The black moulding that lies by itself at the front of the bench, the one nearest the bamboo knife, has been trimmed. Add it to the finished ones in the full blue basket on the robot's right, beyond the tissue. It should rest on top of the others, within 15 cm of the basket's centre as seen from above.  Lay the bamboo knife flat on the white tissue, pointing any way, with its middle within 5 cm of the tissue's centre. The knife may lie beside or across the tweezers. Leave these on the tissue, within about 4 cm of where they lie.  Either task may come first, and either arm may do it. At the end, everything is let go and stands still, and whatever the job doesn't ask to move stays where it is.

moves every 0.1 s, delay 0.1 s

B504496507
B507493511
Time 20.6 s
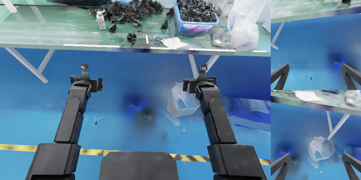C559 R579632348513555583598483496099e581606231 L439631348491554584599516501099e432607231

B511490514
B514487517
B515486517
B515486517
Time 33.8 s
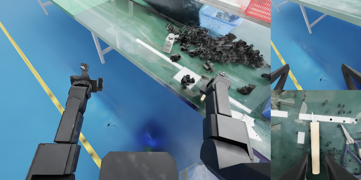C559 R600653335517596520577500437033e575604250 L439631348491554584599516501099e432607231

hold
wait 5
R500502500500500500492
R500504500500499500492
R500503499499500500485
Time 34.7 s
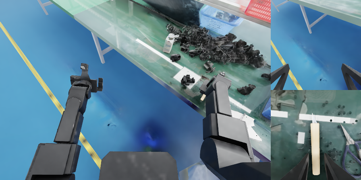C559 R600653336517596520577500437027e575604250 L439631348491554584599516501099e432607231

R500501499499500500485
R500500501500500500488
R500500500500500500490
R500500499500500500495
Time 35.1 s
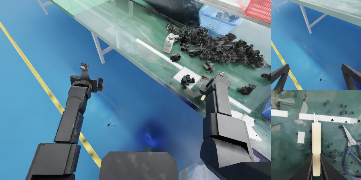C559 R600654336517597520578500437014e575604250 L439631348491554584599516501099e432607231

R500500499500500500495
R501491498502500498495
R502482497504500497490
R511469486507501495490
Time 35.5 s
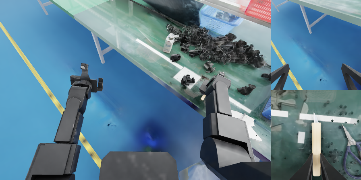C559 R600652336517596522578501437014e575604249 L439631348491554584599516501099e432607231

R519466470507502493490
R532472453505503493490
R540475446505504494490
R543482442504504496490
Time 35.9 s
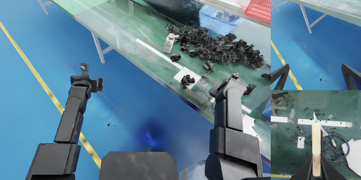C559 R608641324524593528576500435014e577606236 L439631348491554584599516501099e432607231

R540488441502504498490
R540496441499504500490
R541500441498505500490
R536514448496504502490
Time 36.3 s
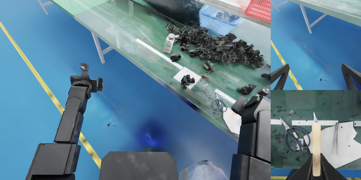C559 R624638302525593528572501430014e584605218 L439631348491554584599516501099e432607231

R528526455494503505490
R516532472493502505490
R506532482493502504490e510495495
R498524492495500504490e508496498
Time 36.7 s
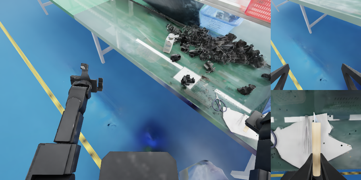C559 R634646289521595522569501427014e588603209 L439631348491554584599516501099e432607231

R498518494496498501490
R499511495
R496507495
R496503496
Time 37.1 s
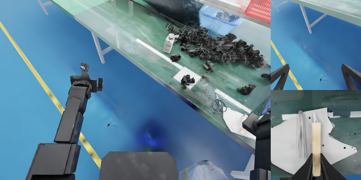C559 R634651288520596519569500427014e590602209 L439631348491554584599516501099e432607231

R496503497
R496503497
R496503497
R497503496
R498502497
hold
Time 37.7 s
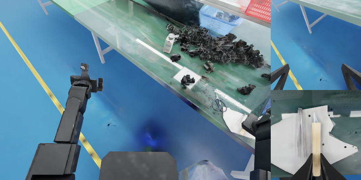C559 R634652288520596518569500428014e590602209 L439631348491554584599516501099e432607231

hold
hold
R500499500500500500514
R500499500500500500514
R500500500500500500512
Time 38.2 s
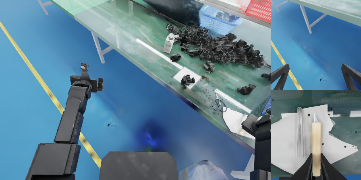C559 R634652287520596518569500428020e590602208 L439631348491554584599516501099e432607231

hold
hold
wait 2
R500491501
R499482501501500499500
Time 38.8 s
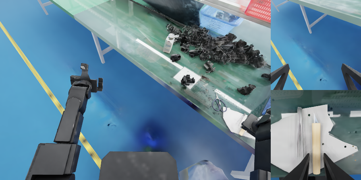C559 R633652287519596518569500428026e590602208 L439631348491554584599516501099e432607231

R494466511505502494500
R489456518508505491500
R475456534511508490506
R466461543511512490506e471514535
